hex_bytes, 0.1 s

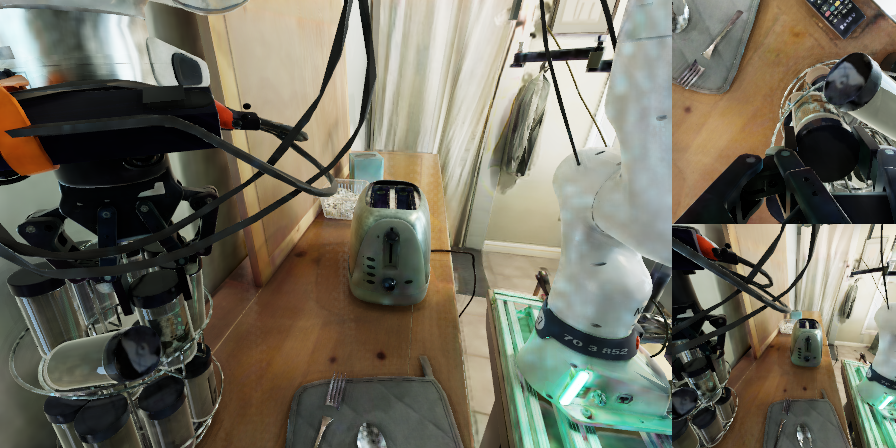R -170 185 247, 0 100 0, -92 0 -40, 44. Camera 416, -1 43 90, 100 2 0

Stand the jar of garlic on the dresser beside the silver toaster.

8007FF748800800800F40
